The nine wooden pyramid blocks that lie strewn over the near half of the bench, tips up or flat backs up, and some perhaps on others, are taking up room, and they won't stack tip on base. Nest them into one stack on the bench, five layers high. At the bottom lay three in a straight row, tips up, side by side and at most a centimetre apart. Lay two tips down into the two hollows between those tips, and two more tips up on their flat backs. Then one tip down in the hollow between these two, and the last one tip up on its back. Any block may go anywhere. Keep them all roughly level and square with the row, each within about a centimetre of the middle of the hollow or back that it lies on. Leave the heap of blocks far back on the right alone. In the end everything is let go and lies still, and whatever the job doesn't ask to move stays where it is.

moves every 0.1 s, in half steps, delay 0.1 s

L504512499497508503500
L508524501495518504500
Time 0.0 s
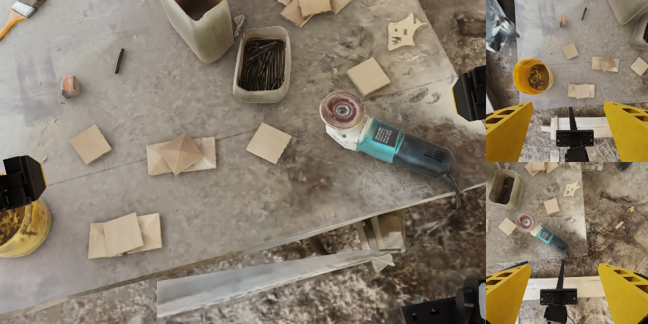C566 R575642330492589545598499519093 L401643306493589545598498519093

L516546500491532508500
L520558502489544509500
L527562504490552510500
L529558507493558511500
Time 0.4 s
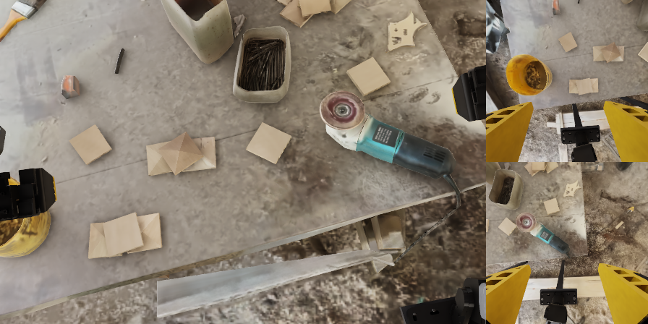C566 R575642330492589545598499519093 L402652305496592538600501507093

L532556508496560511500
L533556509496562511500
L533558509495562509500
L533558509495562509500
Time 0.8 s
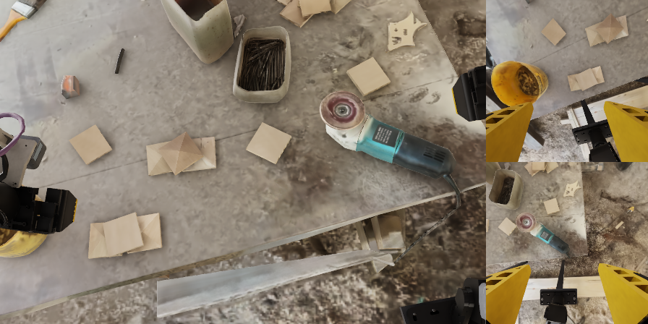C566 R575642330492589545598499519093 L406664304501595531597506477093

L532562508494560508500
L532566508491560508500
L532570508488560507500
L532572508486560509500
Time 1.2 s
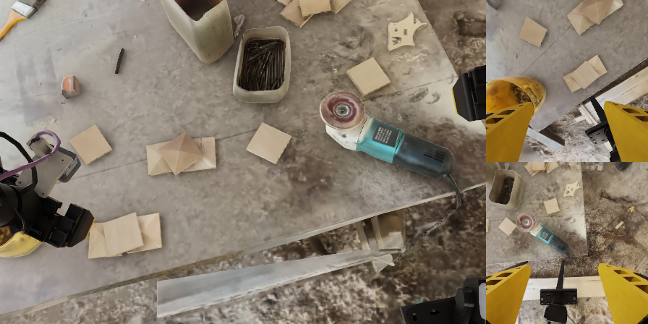C566 R575642330492589545598499519093 L410672305504597526589508455093

L529572504488560510500
L527572501488560510500
L523572500486558511500
L521574501486558511500
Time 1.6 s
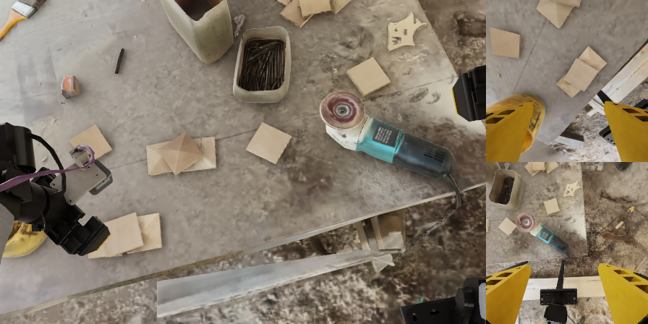C566 R575642330492589545598499519093 L415683305507598517572507431093

L514552499489542509500
L513548497489540509500
L513542497491538508500
L515548493488538507500
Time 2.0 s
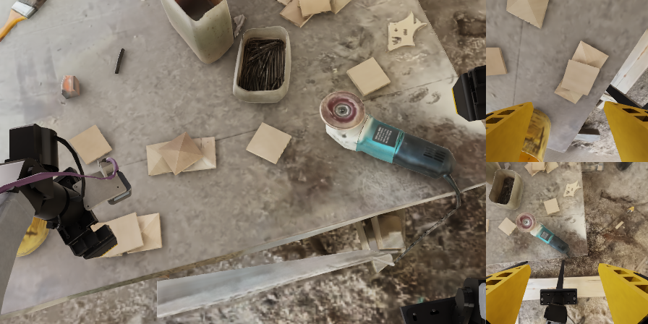C566 R575642330492589545598499519093 L417691307506599512556507417093

L511540488489528506500
L508534488489524506500
L510528490491522505500
L510530490488522504500
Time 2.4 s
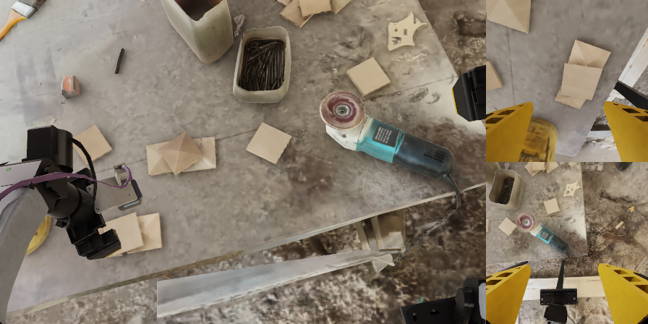C566 R575642330492589545598499519093 L418697307504599509544507410093

L510530487488520504500
L509530485488518504500
L509528482488518504500
L509528482487518503500
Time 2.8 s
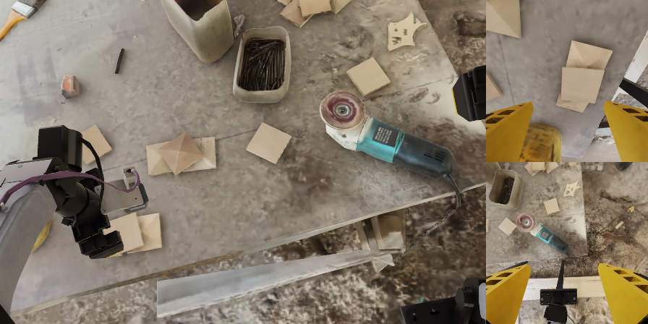C566 R575642330492589545598499519093 L419700308503600507537506407093

L507524484488514502500
L505518483488512502500
L505512483491508502500
L505510481491506502500
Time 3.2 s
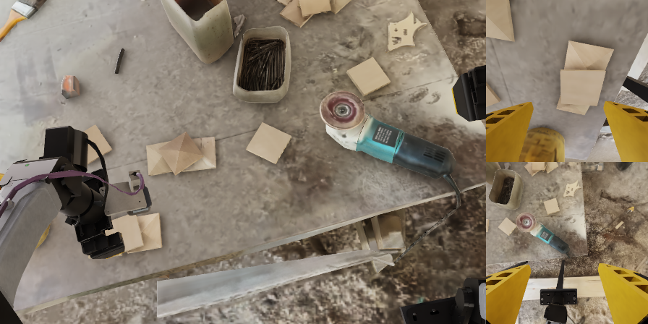C566 R575642330492589545598499519093 L420701308503600506533505406093

L505510481490506500500
L505510481490506500500
L503508482492504499500
L503508482492502499500
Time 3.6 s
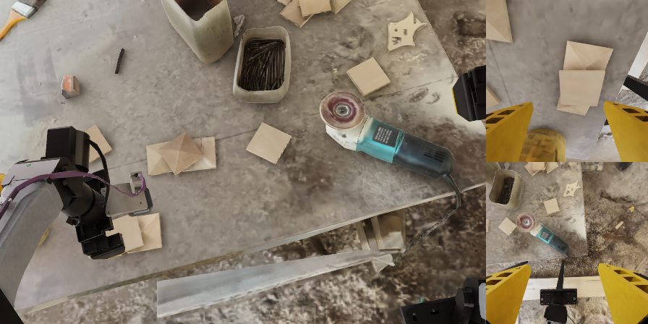C566 R575642330492589545598499519093 L420702307502600506531505405093

L501506486493502501500
L501502489
L501500492
L499498493
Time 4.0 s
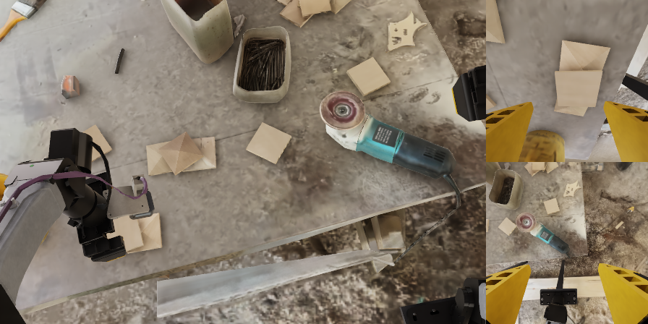C566 R575642330492589545598499519093 L420703306502600503530503405093

L499498496
hold
hold
hold
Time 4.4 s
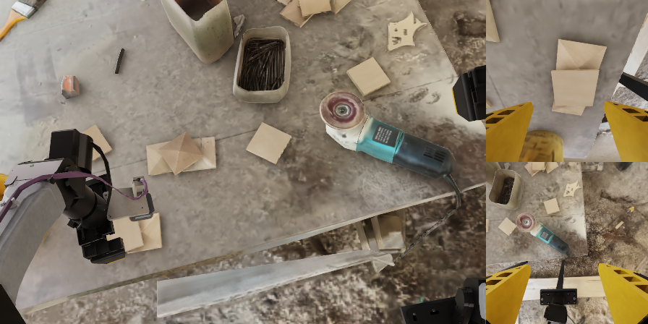C566 R575642330492589545598499519093 L420703305502600502530501405093

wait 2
L506520495497498500500
L511538488
L510538487496498501500
L506540498
L501536514506494501500
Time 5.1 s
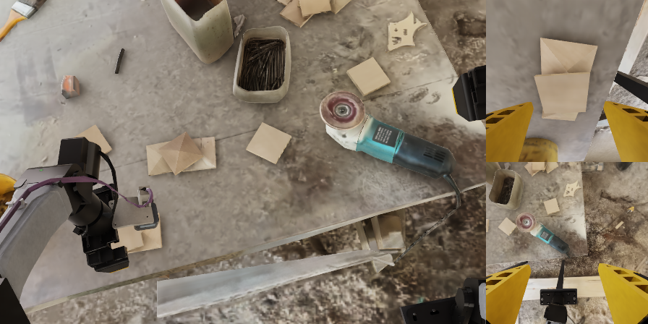C566 R575642330492589545598499519093 L422707301502600496528495404093

L500528518508494501500
L501524517508494501500
L501518520510494500500
L500516518508494501500
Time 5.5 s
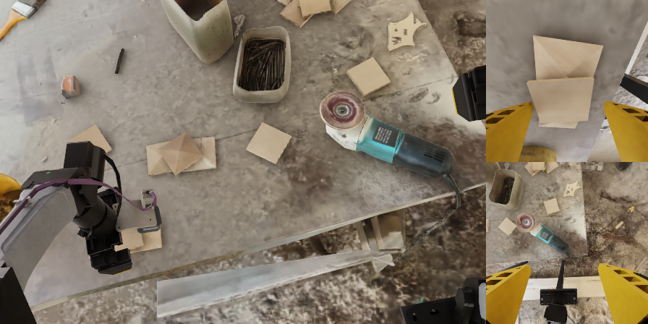C566 R575642330492589545598499519093 L422711301502600496529496404093

L500512516507494499500
L501510514507494499500
L500508513507494499500
L502508512506494501500
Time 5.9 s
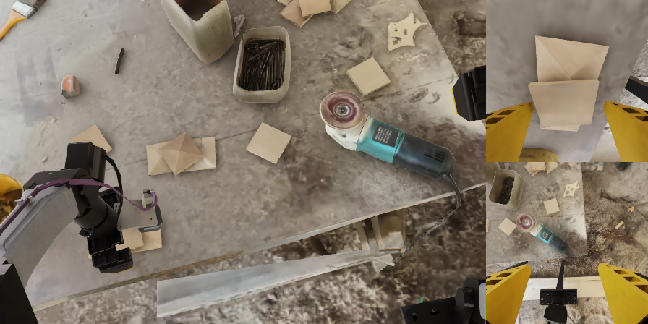C566 R575642330492589545598499519093 L422712302502600497529496404093

L502506512506494501500
L500506510506496501500
L501504507
L501502504
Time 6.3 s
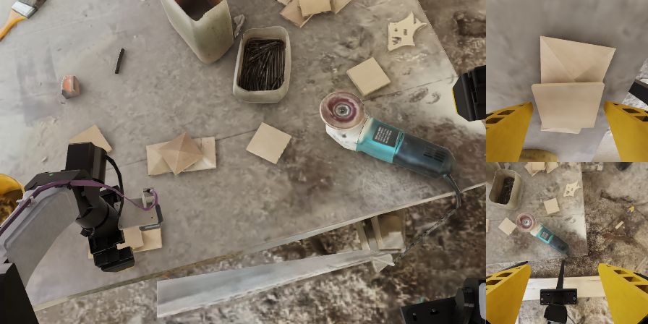C566 R575642330492589545598499519093 L422713303502600499531498405093

hold
L501500502500500500460
L500500500500500500460
L500502500500500500460
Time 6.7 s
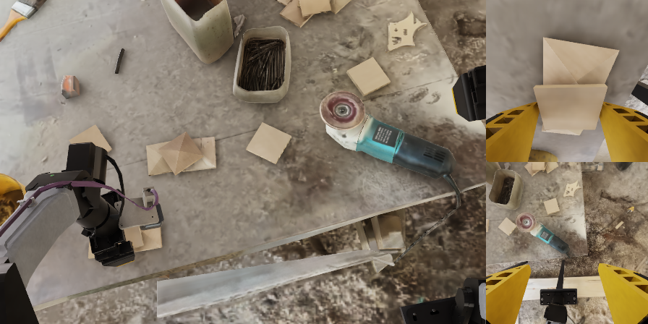C566 R575642330492589545598499519093 L422713303502600500531499405072

L500500500500500500460
L500500500500500500460
L499500498500500500460
L499494498
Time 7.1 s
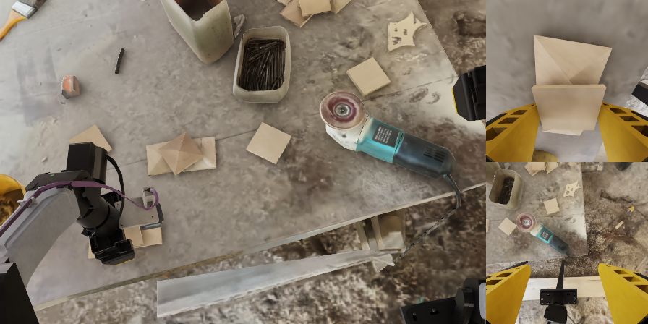C566 R575642330492589545598499519093 L422713304502600500531499405069

L499490498
L499484498501510502490
L498478501504522502490
L497472503505532503490
L497466503508538504490
L497468503508530504490
L498470501507522502490
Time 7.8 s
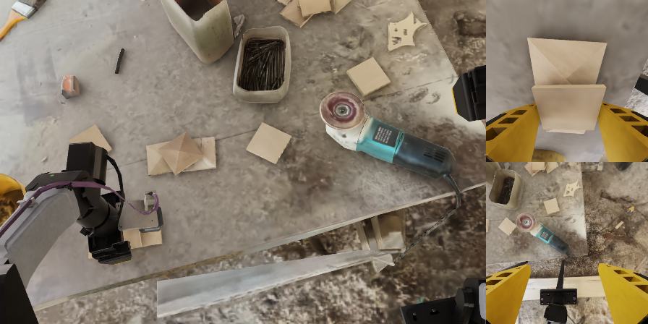C566 R575642330492589545598499519093 L421712304501600501519501402069

L500474500504514502490
L499478498503510500490
L499478498503508500490
L499478498503508500490
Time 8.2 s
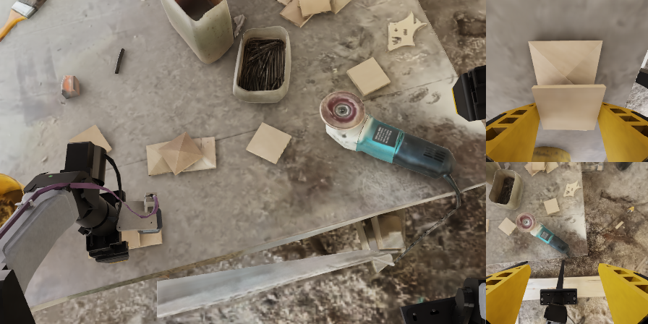C566 R575642330492589545598499519093 L421711304501600502516502401069

L499480498503506500490
L500486500
L498492501
L500496503
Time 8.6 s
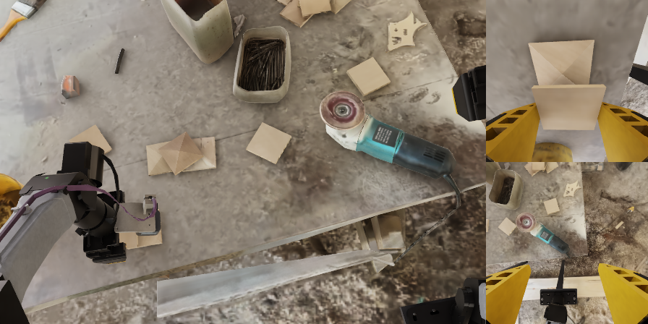C566 R575642330492589545598499519093 L421709303501600503513503401069

L499496506
L499496506
L499498506
hold
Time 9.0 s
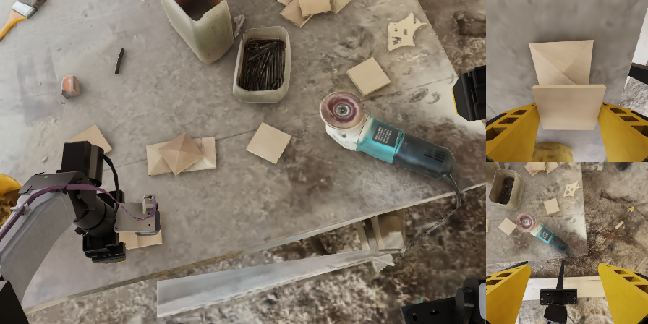C566 R575642330492589545598499519093 L421709304501600503513503401069

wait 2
L499512506498498501490
L499524511
L499526511
L500528510
L500524510
L500520510
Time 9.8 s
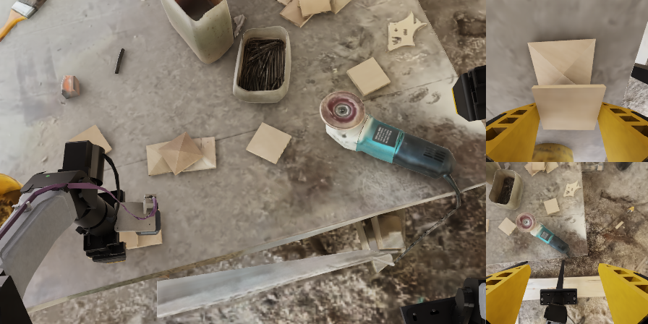C566 R575642330492589545598499519093 L421710304500600502513502401069

L501522507
L501522507
L501518504
L501512502
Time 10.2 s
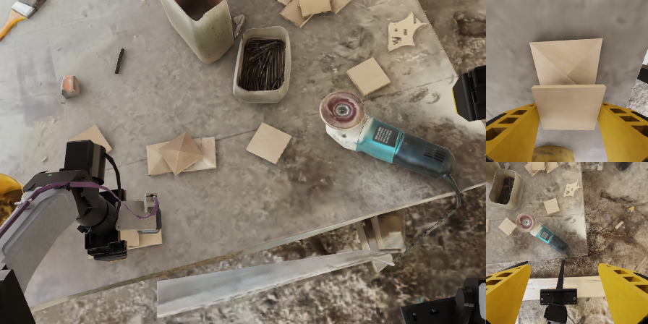C566 R575642330492589545598499519093 L421712305500600503513503401069

L502508499
L501506494
L501506492
L501506492
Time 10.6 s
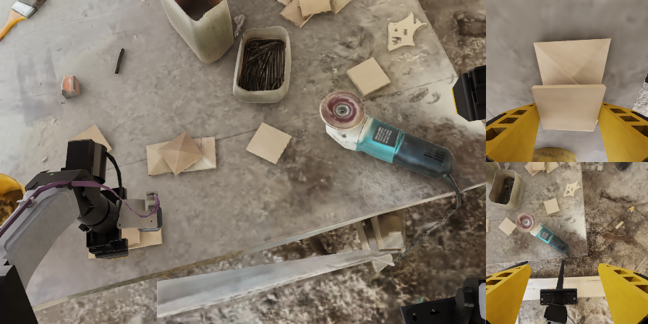C566 R575642330492589545598499519093 L421712306500600504513504401069

L501506492
L502504493
L501502494497500500526
L501502494497500500526
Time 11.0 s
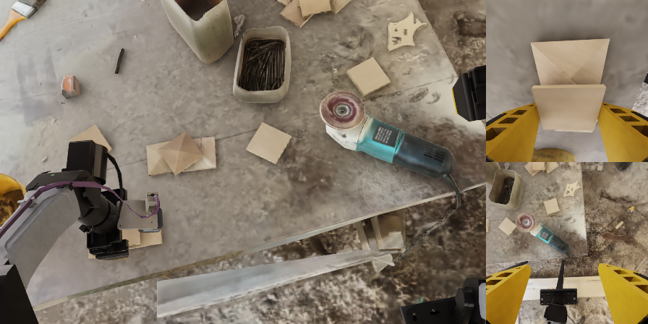C566 R575642330492589545598499519093 L421712306500600503513503401070

L501500494497500500522
L498502488
L499486493
L499470496
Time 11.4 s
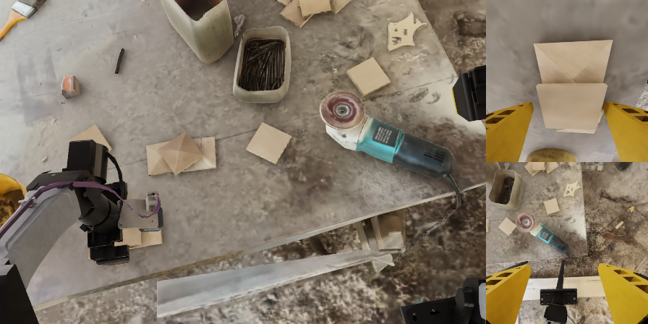C566 R575642330492589545598499519093 L421712306500600504513504401092

L500442497
L498414504
L499398508
L498392504
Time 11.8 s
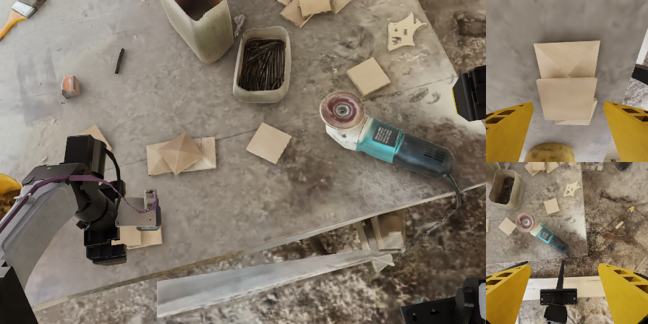C566 R575642330492589545598499519093 L421708306500600500513500401092

L516418523503492500500
L533446543503484500500
L548470562502478499500
L536488548499478498500
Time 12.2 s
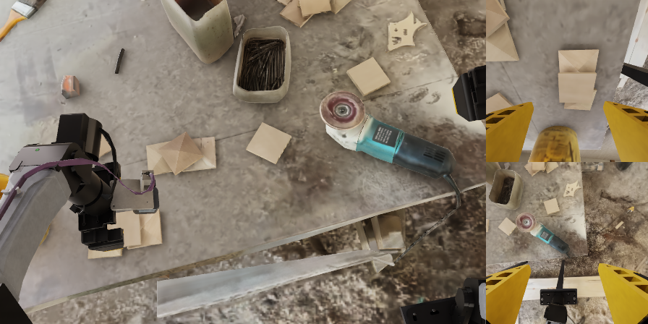C566 R575642330492589545598499519093 L426697312500600503517503401092

L534494552500474500500
L538490559502472499500
L547490577503470500500
L539490564504476499500
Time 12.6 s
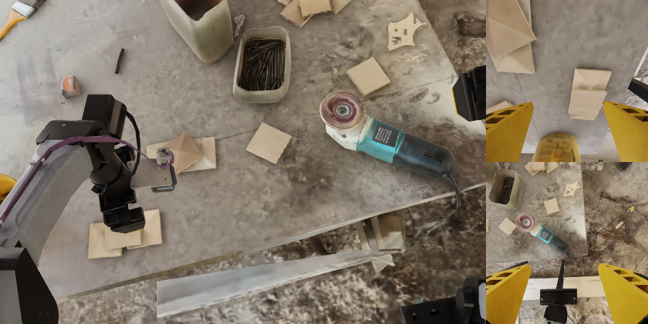C566 R575642330492589545598499519093 L432699321500600501527501404092

L538492559502474499500
L538490562502472499500
L545490577504472499500
L539492561503476500500
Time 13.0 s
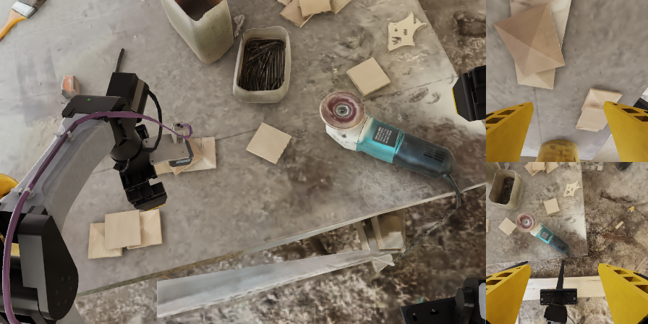C566 R575642330492589545598499519093 L439701332500600502538502408092

L532492546500478500500
L526490541500480500500
L523490541502480499500
L521492535500484500500
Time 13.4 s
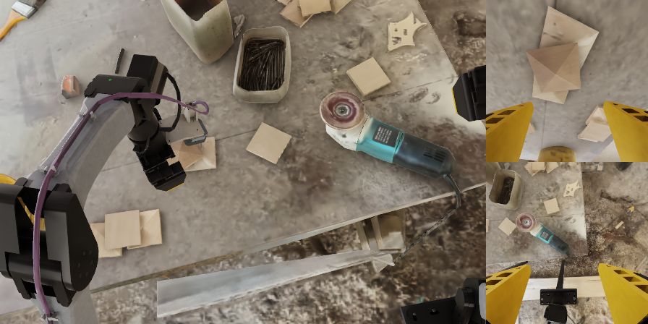C566 R575642330492589545598499519093 L444702339500600503547502412092

L519490526500486500500
L516490523500490500500
L514488520500492500500
L511488520500492500500
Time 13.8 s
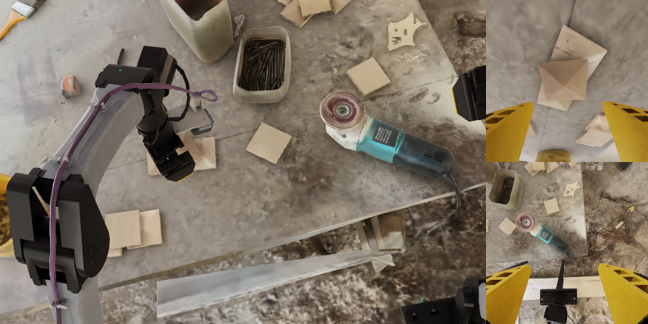C566 R575642330492589545598499519093 L446702343499600502552502414092

L511490520502492499500
L512490518502494499500
L510490515
L509488514
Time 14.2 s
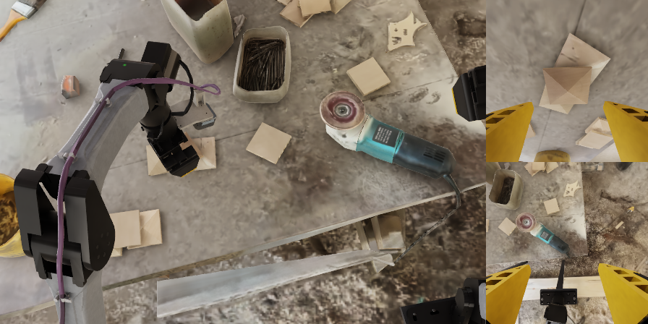C566 R575642330492589545598499519093 L447703344499600502554502416092

L505488509
L503488507
L503488507
L503488507
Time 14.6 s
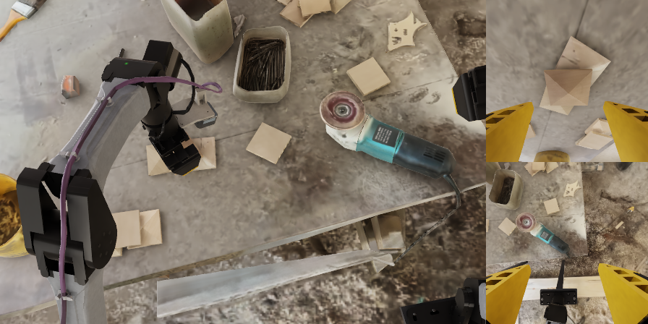C566 R575642330492589545598499519093 L448702345499600502555502416092

L503490507
L503496503
hold
hold
